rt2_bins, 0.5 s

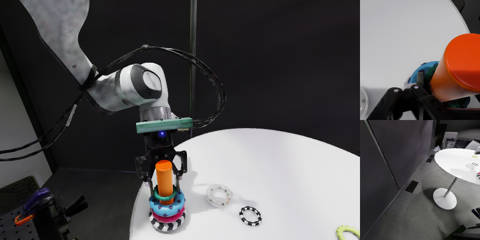R 436 -177 108, -34 -56 -75, -87 49 2, 64. Camera 205 -488 536, 59 64 -49, 73 -68 -1

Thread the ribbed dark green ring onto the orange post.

0 128 129 124 128 128 128 185
